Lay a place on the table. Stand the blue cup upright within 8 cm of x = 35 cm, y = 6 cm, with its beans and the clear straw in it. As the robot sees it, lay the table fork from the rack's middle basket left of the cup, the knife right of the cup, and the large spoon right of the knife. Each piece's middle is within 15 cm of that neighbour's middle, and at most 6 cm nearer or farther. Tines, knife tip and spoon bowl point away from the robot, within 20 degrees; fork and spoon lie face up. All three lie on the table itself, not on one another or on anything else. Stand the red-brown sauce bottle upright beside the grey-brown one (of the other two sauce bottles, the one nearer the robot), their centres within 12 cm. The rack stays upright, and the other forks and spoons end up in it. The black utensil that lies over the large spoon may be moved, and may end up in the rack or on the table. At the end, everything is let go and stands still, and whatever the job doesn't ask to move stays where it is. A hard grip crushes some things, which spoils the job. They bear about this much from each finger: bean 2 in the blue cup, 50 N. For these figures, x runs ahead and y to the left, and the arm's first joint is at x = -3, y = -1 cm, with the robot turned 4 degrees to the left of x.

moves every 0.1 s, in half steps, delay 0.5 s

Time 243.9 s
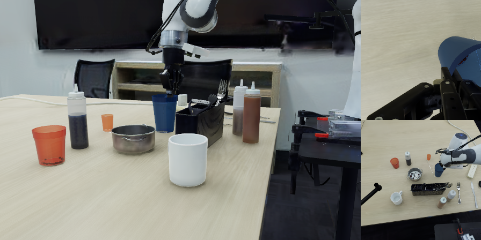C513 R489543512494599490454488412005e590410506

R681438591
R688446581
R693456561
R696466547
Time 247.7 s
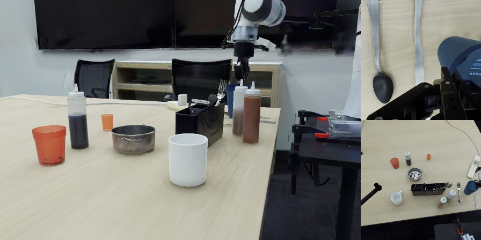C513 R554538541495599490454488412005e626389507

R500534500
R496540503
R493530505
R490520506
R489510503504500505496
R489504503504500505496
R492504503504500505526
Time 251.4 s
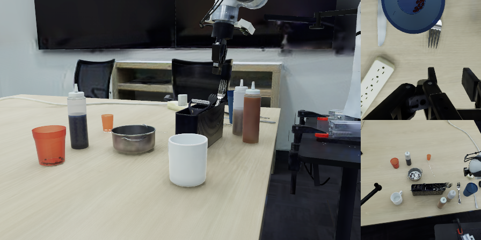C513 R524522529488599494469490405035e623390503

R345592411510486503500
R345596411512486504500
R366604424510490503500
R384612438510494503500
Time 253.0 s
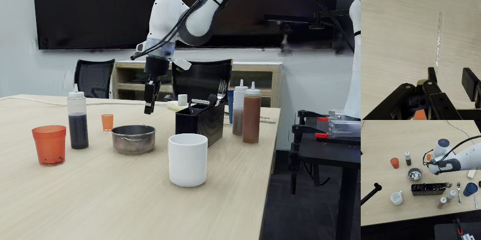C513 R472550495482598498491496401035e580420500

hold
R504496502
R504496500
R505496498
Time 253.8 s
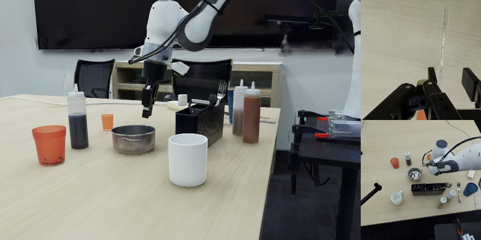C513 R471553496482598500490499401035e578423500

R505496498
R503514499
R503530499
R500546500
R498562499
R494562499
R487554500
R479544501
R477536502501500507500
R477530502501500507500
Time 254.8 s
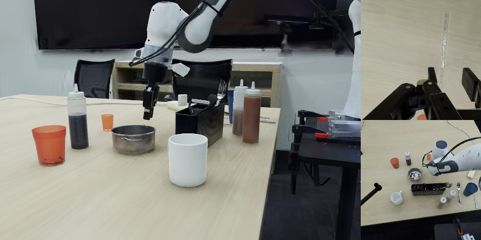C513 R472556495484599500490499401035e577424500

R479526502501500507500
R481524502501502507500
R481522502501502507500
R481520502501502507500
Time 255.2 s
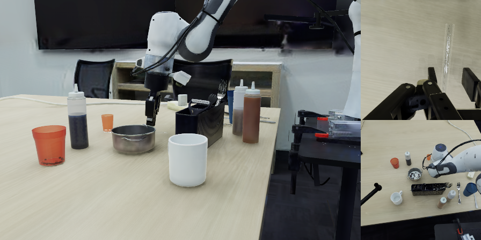C513 R473562495486599500490499401035e575427500

R481516502502500505500
R481514502502500505465
R481514502502500505465
R483514502502500505468
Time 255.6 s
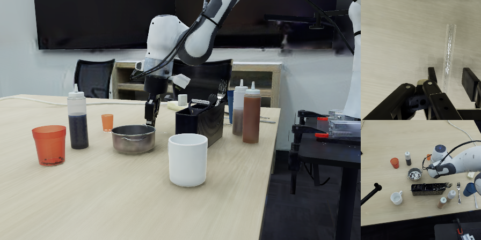C513 R473564495486599500490499401035e575429500

R486512502502500505479
R490510502500500504489
R496510500501500503492
R497510501499500502492
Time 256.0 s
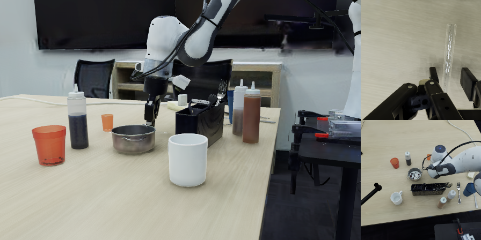C513 R473565495486599500490499401021e574430500

R500510500500500500492
R502510501
R502510501
R502510501
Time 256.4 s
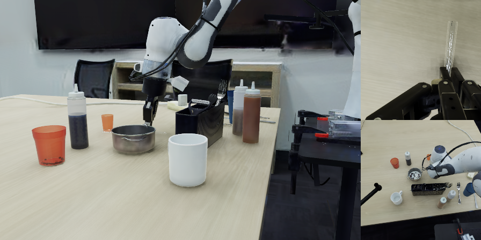C513 R471565495483599501490499401008e574430499

R502510501
R502510501
R502510501
R502508501
R518494496
R537480490
R560456488
R584430485499502497492
R595390508497504489492
R595354533495504484492
R601326557492506476492
R610314566489506469492
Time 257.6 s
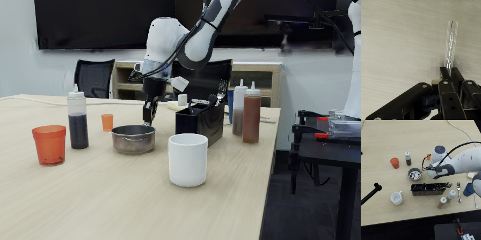C513 R471565495482598501490499401008e575429499

R622316565484506460492
R633324557482506457492
R641336550478508451492
R642344544476508447492
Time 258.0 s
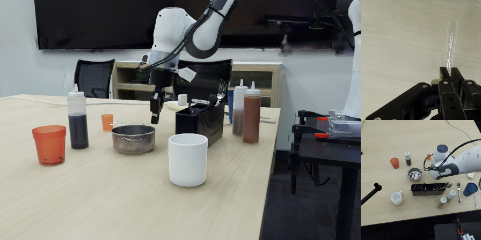C513 R479553498487599501486499401008e581419501

R641350541473508443492
R636354541471510442492
R641364537469510442492
R645374532470512440492
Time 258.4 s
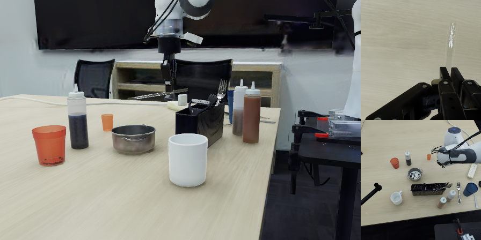C513 R493529512507600497479499402008e593407505

R657392522469512439492
R666408514467514438492
R671432500468514441492
R673452492467516442492
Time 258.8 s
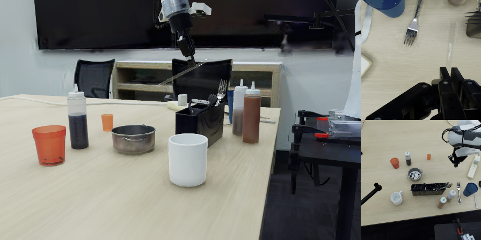C513 R513510522535593487470498405008e599403509

R658468482469514450492
R643476475472512459492
R612478470474510471492
R584474467479506480492
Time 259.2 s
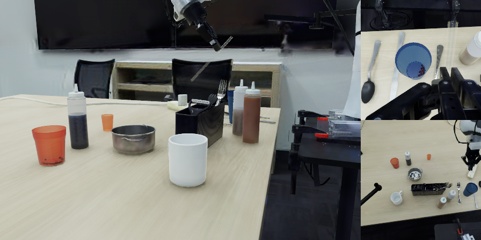C513 R537498528561575474461501408008e600403513

R554470469483504489492
R533466470484502496492
R524464472487502500492
R520464474487502500492
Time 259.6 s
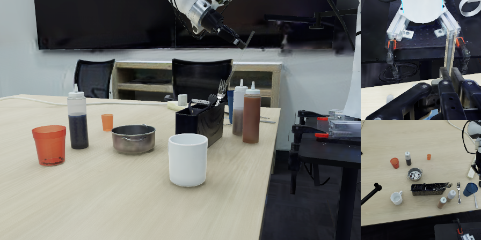C513 R557498530575556464454504411008e600403516

R520464474487502500492
R520464474487502500492
R515470479489502503492
R512478486494500504492
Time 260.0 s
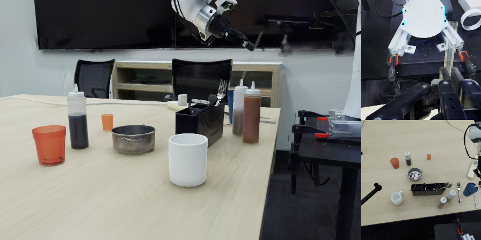C513 R562498529577552462454504411008e601403516

R509486491
R505494494
hold
R498506499
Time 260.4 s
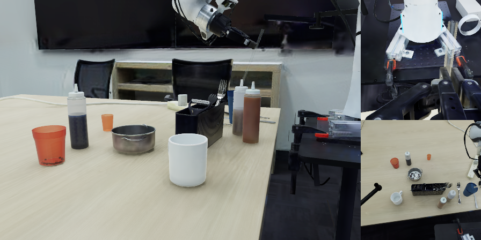C513 R563496527577549460453501412008e602402516

R496506503
R494506504
R494506504
R494506504
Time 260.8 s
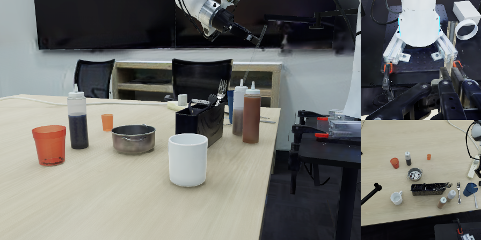C513 R565493526576550459453499412008e604401515

R494506504
R494506504
R494506504
R494504504
R493502505
R494502504
R496500503
hold
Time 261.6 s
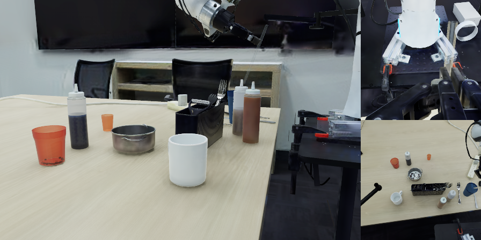C513 R565493526577549459453499412008e604401515

hold
hold
hold
R499524502
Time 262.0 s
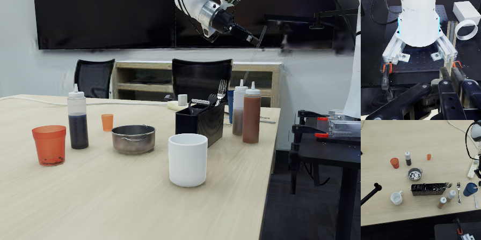C513 R564494526576550459453499412008e603401516

R496546503
R495576504
R495594504
R495606506
R495608506
R494606508
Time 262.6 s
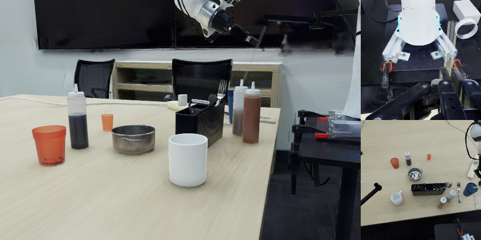C513 R563496526576551459453499412008e602402516

R493602510
R493582510
R493564510
R495536509
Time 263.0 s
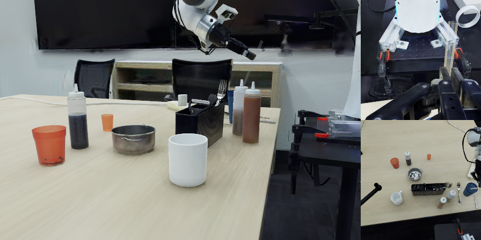C513 R561510527576551459453499412008e597407519

R497516510
R498502508500498500532
R501496507499498502532
R504496506500498500531
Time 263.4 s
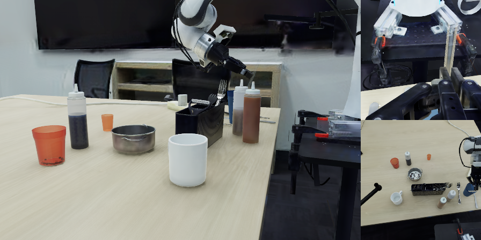C513 R560525527576550458452499412008e591413521

R504496505498498499521
R505496503498498499511
R505496503
R504496500
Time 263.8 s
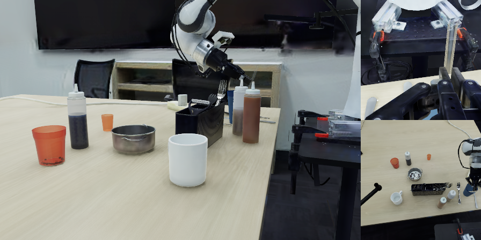C513 R559527528576550458452499412019e589415522

R504496500
R503496499
R503496499
R503496499
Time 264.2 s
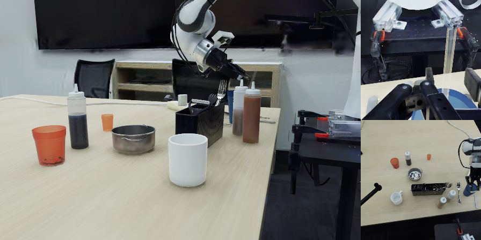C513 R560527528576550458452499412040e589415522

R503496499
hold
hold
hold
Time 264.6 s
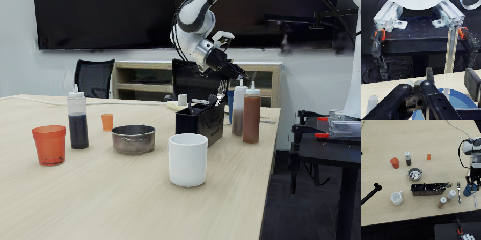C513 R560527528576550458453499412040e589415522

hold
R486482506
R472464515
R451430526507500513540
R433406535512500524540
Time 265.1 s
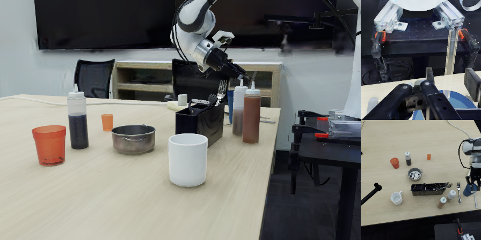C513 R560527528576549458453499412040e589415522

R430392536517500533540
R436384532521500538535
R455406522518500532525
R470434514514500525516
R484472505510500516506
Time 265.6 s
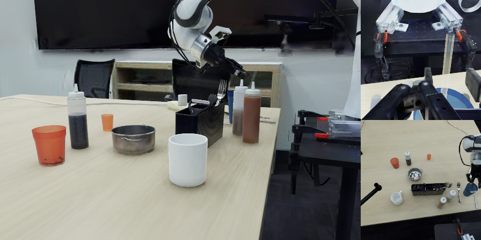C513 R555520531574553459453499412053e591413522

R493502501507500508500
R498518499504500505500
R498522499
R498520499
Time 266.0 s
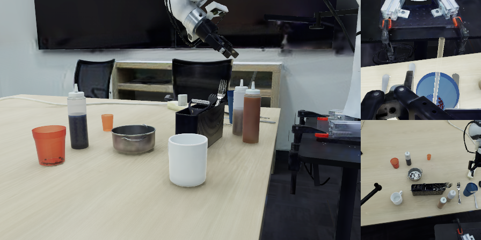C513 R546503536565567464453498412088e597407519

R496518500
R496514498
R498508499
hold
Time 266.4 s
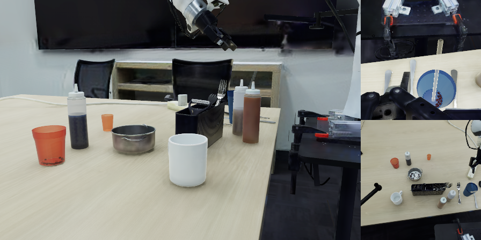C513 R546501536564569465454498411088e599404518

hold
hold
R501496498
R501496498
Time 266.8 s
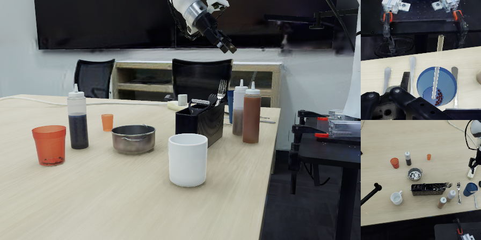C513 R545504536563570466454498411088e599404518

R501496498
hold
hold
hold
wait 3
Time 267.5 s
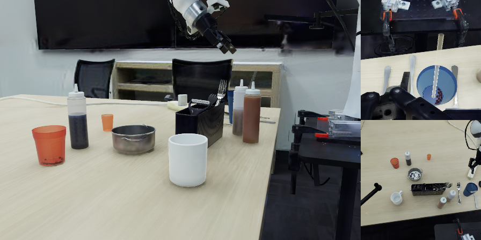C513 R545504536562570466453499411088e600404518

hold
hold
hold
hold
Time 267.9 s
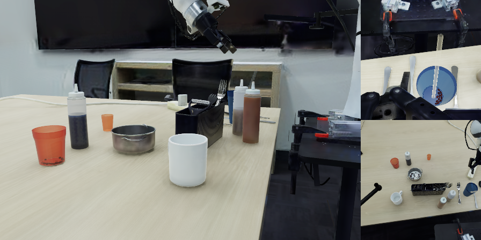C513 R545504536562570466453499412088e600404517

hold
hold
hold
hold
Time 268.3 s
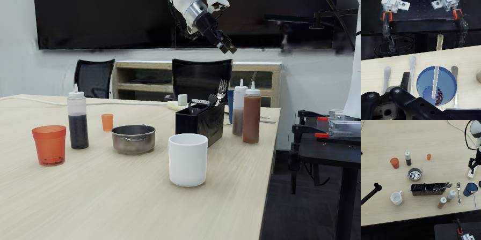C513 R545504536562570466453499412088e600404517

hold
hold
hold
hold
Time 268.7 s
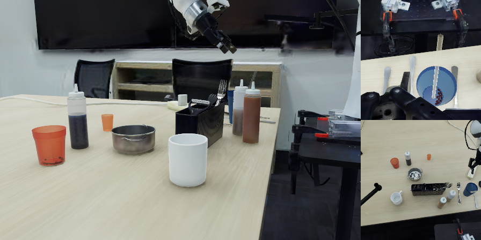C513 R545504536562570466453499412088e600404517

done
